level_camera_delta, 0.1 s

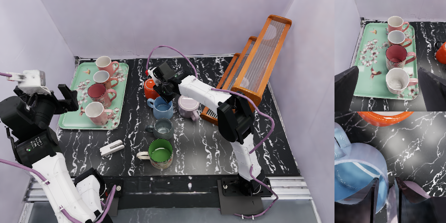R -2 769 530, -24 86 44, 69 -17 70, 25. L -360 514 376, -4 15 99, 100 -1 5, 87. Camera 852, -1 86 51, 100 1 0

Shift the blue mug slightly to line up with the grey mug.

R500505498498500501475 L500500500500500500501
